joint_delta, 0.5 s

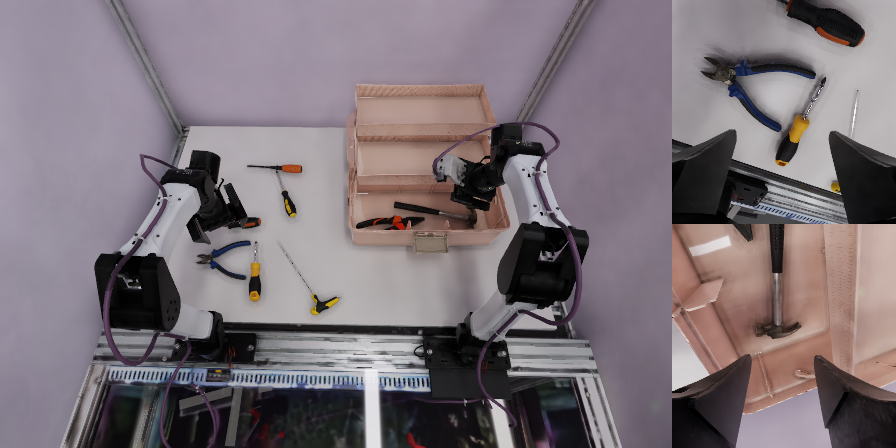R joints -7 95 82 -61 -18 -87, 365 -329 167, 33 28 -90, 94 -18 29, 58. L joints -2 80 64 -58 -5 -30, 264 302 134, 27 11 -96, 49 -87 4, 87. Camera -205 -8 944, 52 2 -85, 3 -100 -1

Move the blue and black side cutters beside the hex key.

R500500500500501500501 L549521497457482262501
